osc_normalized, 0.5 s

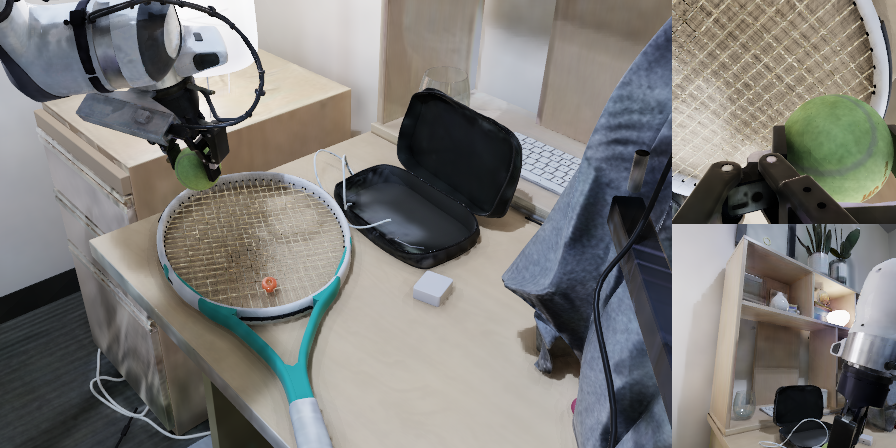R 692 192 97, 26 2 -97, -6 100 0, 61. Camera 37 -460 604, 70 45 -55, 54 -84 0

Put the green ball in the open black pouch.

[0.163, -0.322, 0.033, 0.007, -0.048, -0.020, 0.51]
